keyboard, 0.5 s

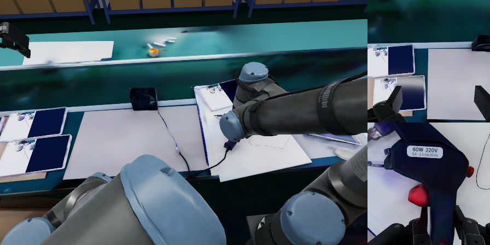R 203 679 514, 0 100 0, 84 0 -54, 33. L -421 282 460, -6 86 50, 100 2 9, 87. Camera 727, 0 75 66, 100 0 0

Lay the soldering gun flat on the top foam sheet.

R> f7 z20
